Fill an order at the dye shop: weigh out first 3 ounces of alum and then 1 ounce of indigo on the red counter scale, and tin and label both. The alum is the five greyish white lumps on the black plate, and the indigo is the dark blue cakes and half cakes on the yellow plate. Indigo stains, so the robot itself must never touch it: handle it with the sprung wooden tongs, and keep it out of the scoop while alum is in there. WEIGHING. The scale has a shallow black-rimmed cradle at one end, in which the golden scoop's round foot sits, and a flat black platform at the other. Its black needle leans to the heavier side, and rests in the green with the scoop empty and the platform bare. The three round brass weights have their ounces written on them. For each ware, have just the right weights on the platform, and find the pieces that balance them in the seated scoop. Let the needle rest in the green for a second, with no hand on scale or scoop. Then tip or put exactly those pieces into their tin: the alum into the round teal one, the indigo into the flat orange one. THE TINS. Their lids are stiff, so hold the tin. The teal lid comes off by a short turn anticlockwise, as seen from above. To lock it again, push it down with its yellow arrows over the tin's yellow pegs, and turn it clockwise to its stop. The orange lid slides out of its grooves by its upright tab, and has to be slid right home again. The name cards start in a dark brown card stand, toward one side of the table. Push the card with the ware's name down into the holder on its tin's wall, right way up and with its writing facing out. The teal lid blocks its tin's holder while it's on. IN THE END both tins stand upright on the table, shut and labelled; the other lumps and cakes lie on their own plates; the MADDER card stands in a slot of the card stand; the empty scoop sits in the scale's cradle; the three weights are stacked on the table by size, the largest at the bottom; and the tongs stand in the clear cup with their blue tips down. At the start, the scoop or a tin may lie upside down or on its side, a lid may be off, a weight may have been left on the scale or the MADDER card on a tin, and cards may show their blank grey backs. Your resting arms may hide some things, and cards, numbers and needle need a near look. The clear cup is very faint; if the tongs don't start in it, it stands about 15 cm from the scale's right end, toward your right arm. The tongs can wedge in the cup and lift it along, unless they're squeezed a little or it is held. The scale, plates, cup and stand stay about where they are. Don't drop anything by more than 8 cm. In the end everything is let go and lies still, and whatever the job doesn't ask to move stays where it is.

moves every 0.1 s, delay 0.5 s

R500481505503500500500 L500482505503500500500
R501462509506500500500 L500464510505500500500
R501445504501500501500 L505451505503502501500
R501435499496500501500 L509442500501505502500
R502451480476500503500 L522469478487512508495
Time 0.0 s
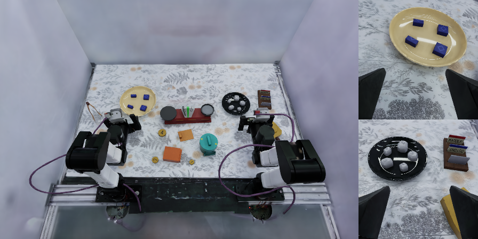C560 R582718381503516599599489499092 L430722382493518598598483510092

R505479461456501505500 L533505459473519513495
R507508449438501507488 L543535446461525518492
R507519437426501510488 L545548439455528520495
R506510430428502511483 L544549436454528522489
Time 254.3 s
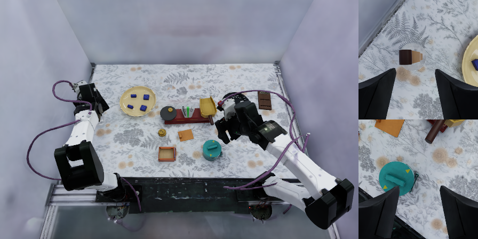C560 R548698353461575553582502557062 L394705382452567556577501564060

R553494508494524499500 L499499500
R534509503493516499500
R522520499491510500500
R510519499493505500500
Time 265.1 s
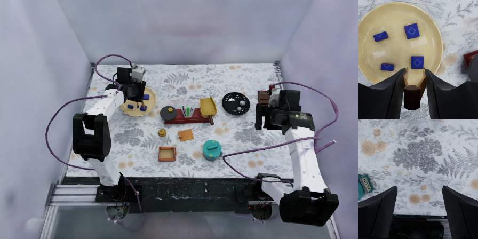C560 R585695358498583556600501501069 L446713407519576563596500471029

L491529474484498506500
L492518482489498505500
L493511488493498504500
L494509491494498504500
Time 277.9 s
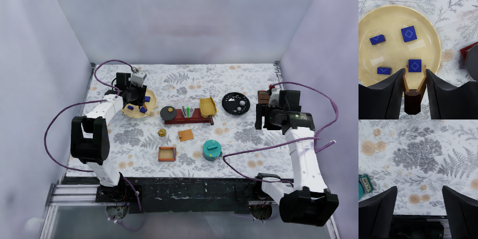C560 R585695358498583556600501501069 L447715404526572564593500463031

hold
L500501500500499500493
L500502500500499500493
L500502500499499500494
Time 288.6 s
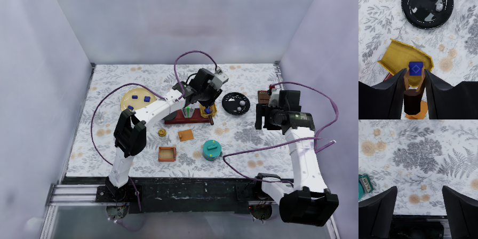C560 R585695358498583556600501501069 L534698391557567547562501422026

hold
hold
hold
hold
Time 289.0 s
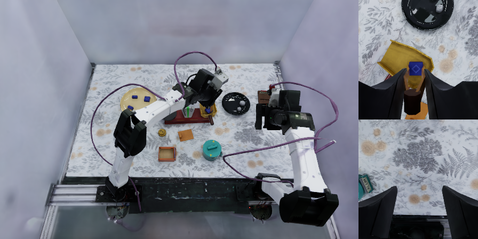C560 R585695358498583556600501501069 L534700391557567547562501422026

L500500499500500501504
hold
hold
hold
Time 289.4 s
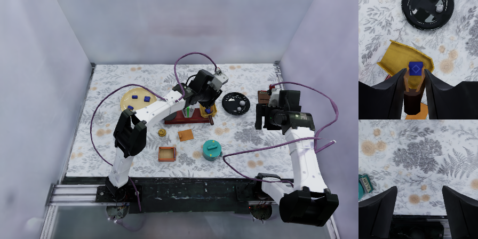C560 R585695358498583556600501501069 L534700391558567547562501422026

hold
hold
hold
hold
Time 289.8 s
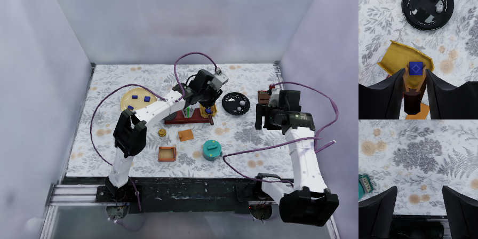C560 R585695358498583556600501501069 L534700391558567547562501422030

hold
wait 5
L503485503501500498500
L505472505503500496500
L504466504502500497500
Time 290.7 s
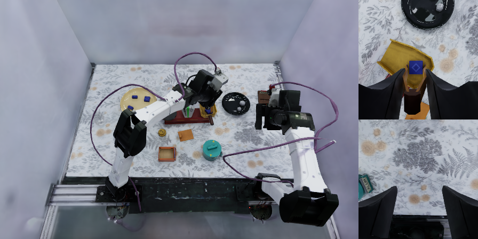C560 R585695358498583556600501501069 L534700391557567547562501422030

L502471502
L482482503498496501500
L463493506496492503500
L441507513493487505500
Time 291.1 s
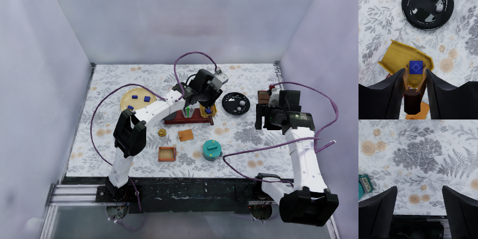C560 R585695358498583556600501501069 L534696392558566548562502422030

L424509521493483505500
L417511526494480503500
L418514527494480502500
L423519525494480501500
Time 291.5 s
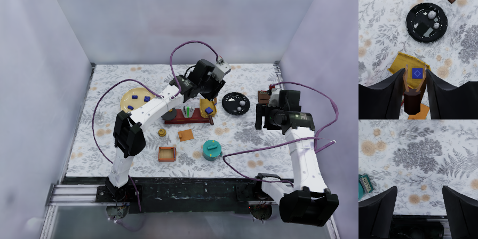C560 R585695358498583556600501501069 L534684392560562551563502422030

L428520526495480500500
L429522526495480500500
L430520527497480499500
L429519528498480498500
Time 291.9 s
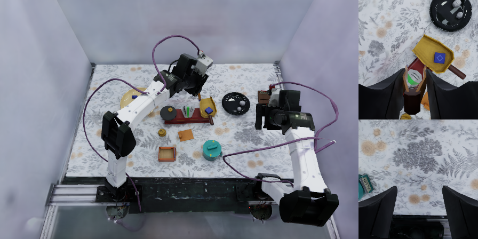C560 R585695358498583556600501501069 L511684400549565558575503434030

L429518528498480498500
L429520529498480498500
L430523529498480498500
L431530528497481499500
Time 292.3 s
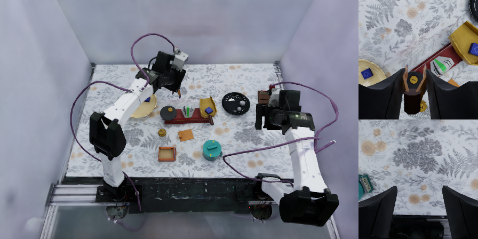C560 R585695358498583556600501501069 L488688407536569563586502449030

L431537528496481499500
L433540531497481499500
L434544534497481498500
L444552527495484498500
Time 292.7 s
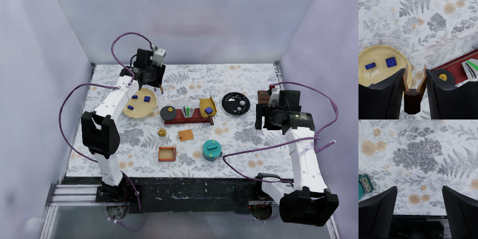C560 R585695358498583556600501501069 L465689415523569569594502466030

L453556521495486498500
L471550514496491498500
L485546508497494498500
L494539504496496498500
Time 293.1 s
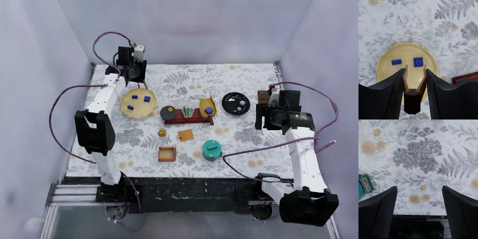C560 R585695358498583556600501501069 L444693423510568572599502484030

L496533503496497498500
L496529503496497497500
L497527502496497497500
L497527502496497497500
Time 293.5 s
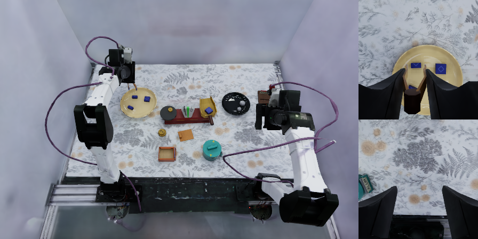C560 R585695358498583556600501501069 L432702427503570572600503494030

L496527501496497498500
L496526500496497498500
L496520498497498499500
L497508499
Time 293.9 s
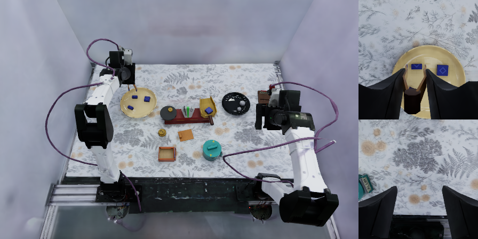C560 R585695358498583556600501501069 L432703428503570572600503494030

L499498501
L501494502
L501495501
L501496500
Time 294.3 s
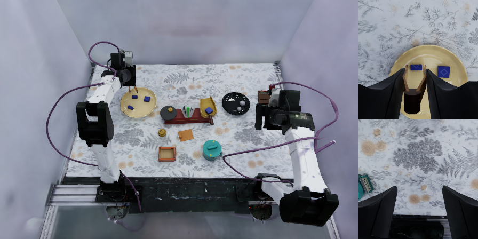C560 R585695358498583556600501501069 L432711428502572569600501496030

L501496499
L501497499
L501497499
L501497499
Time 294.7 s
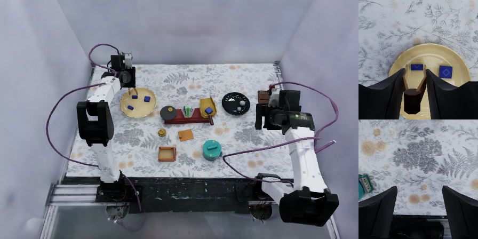C560 R585695358498583556600501501069 L431711428502572569600501497030

L501497499
L501497499
L501497499
L500497500
L501497499
L501497499
L500497500
L500497500
L501503499
L501508498500499499500
L501513498
L501515499
L501512502
L502510504
L502507505
L501505504
L502504504
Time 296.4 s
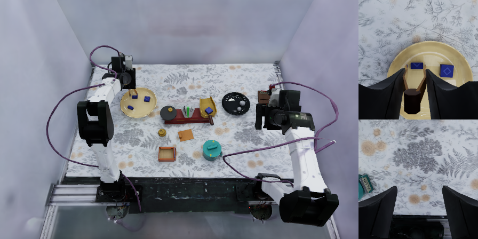C560 R585695358498583556600501501069 L431715426502573568600501497030

L502505503
L502505502
L502505502
L501505501
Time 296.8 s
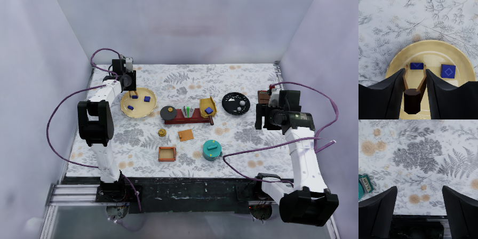C560 R585695358498583556600501501069 L431716427502572569600501497030

L501506500
L500506500
L500505500
L500504500
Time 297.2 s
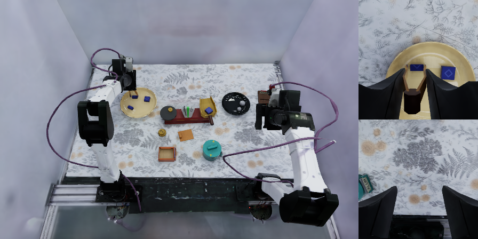C560 R585695358498583556600501501069 L431716427502572570600500497030

L500504500
L500504500
L500504500
L500504500
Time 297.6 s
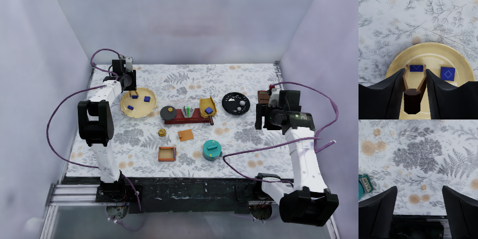C560 R585695358498583556600501501069 L431716427502571570600500497030

L500503500
L500503500
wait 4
L500499500500500500493
L500499500500500500493
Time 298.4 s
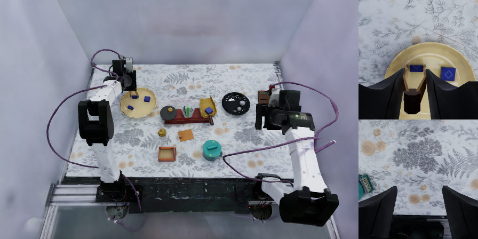C560 R585695358498583556600501501069 L431717427502572570600500497030

L500499500500500500494
hold
hold
hold
hold
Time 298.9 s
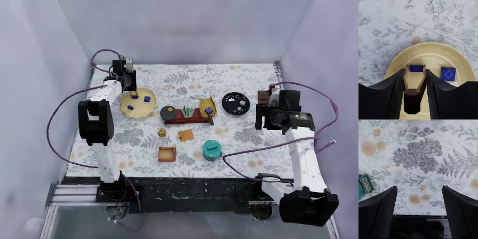C560 R585695358498583556600501501069 L431717427502572570600500497026

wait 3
L500488503502500500500
L500477505503500500500
L500470505
L500466504503500500500
L500475499500500500500
L500486493498500500500
L500491492
L500491494
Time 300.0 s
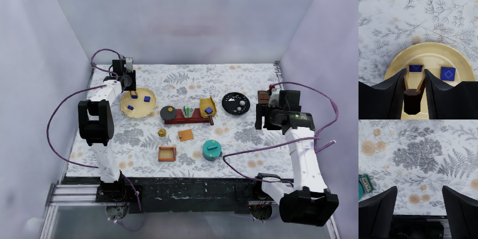C560 R585695358498583556600501501069 L431715428502571570600500497026

L500489496
L500489497
L500488498
L500488498
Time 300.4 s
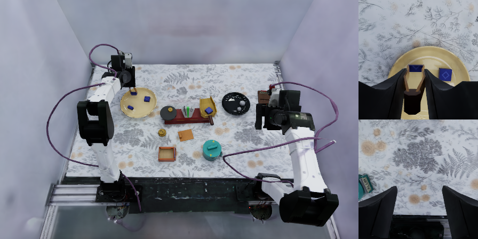C560 R585695358498583556600501501069 L431712428502572569600500497026

L500488499
L500488499
L500488500
L500488501
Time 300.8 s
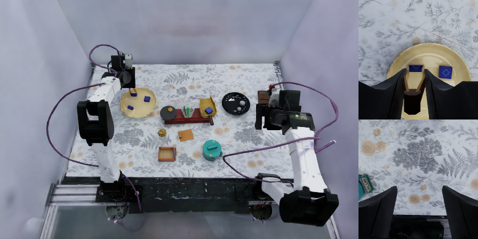C560 R585695358498583556600501501069 L431712428502573569600500497026

L500492501
L500497501
hold
L500502501
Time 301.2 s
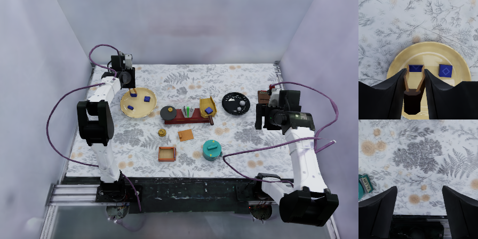C560 R585695358498583556600501501069 L431711427502573568600500497026

L500502501
L500502501
hold
hold
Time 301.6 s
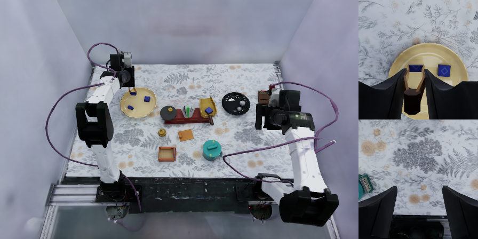C560 R585695358498583556600501501069 L431708427502571570600500497026

hold
L500502501
L500502501
L500502501
L500503500
L500503500
L500503500
L505485502502501500500
L510467505505502500500
L531471495503506500500
L551483482501509500500
L568492471498512500500
L574492467499513499500
L571481473502512498500
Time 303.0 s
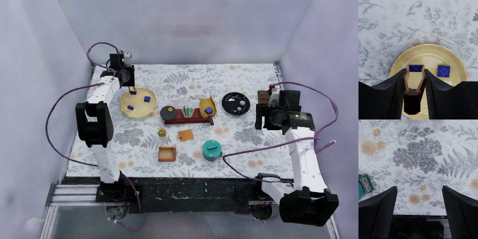C560 R585695358498583556600501501069 L431706428502570571600500497026

L566473478505510498500
L563473479504509498500
L563475479504509498500
L564477479503510498500
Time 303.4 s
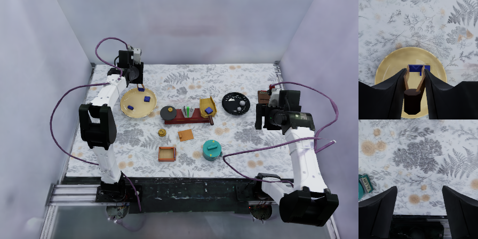C560 R585695358498583556600501501069 L451700425512569572599500484026

L566481479503510499500
L566483478502510499500
L565487480501510500500
L564494481500510501500
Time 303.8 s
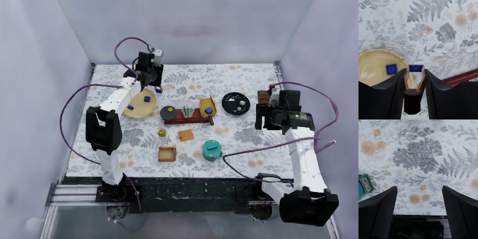C560 R585695358498583556600501501069 L474695419522566572596499471026

L563501482499510502500
L562506480498509502500
L561504480498509502500
L553507483498508502500
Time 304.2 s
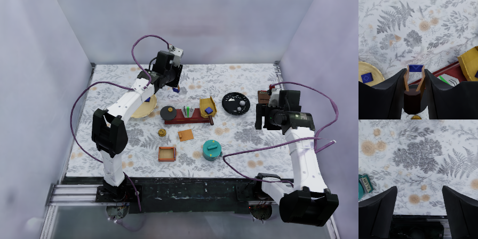C560 R585695358498583556600501501069 L497685412535561572591498458026

L545511487499507503500
L524528491496503505500
L509542494495501507500
L498539499495499506500
